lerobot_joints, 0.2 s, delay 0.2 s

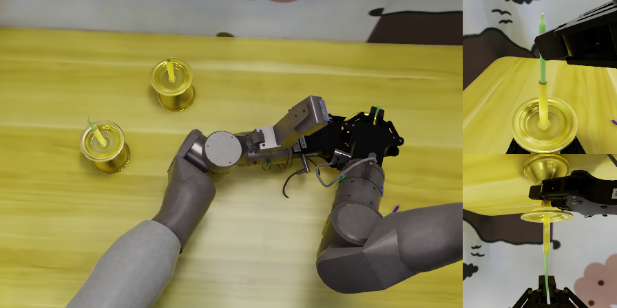R joints 108 18 -144 -113 -49 47 73, 510 -172 163, 85 -27 -44, 31 95 0, 3. L joints -39 -5 41 -34 -11 -12 -46, 518 -176 42, 22 -95 -23, -97 -22 0, 30. Camera 156 33 971, 33 1 -94, 4 -100 0
{"right_j1.pos": 108.1, "right_j2.pos": 17.6, "right_j3.pos": -144.3, "right_j4.pos": -113.0, "right_j5.pos": -48.9, "right_j6.pos": 46.7, "right_j7.pos": 72.5, "right_grip.pos": 5, "left_j1.pos": -38.9, "left_j2.pos": -4.9, "left_j3.pos": 40.7, "left_j4.pos": -33.9, "left_j5.pos": -11.3, "left_j6.pos": -12.3, "left_j7.pos": -46.2, "left_grip.pos": 42}

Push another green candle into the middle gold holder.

{"right_j1.pos": 107.2, "right_j2.pos": 17.0, "right_j3.pos": -144.7, "right_j4.pos": -112.4, "right_j5.pos": -49.3, "right_j6.pos": 47.3, "right_j7.pos": 72.5, "right_grip.pos": 0, "left_j1.pos": -38.9, "left_j2.pos": -4.9, "left_j3.pos": 40.7, "left_j4.pos": -33.9, "left_j5.pos": -11.3, "left_j6.pos": -12.3, "left_j7.pos": -46.2, "left_grip.pos": 28}
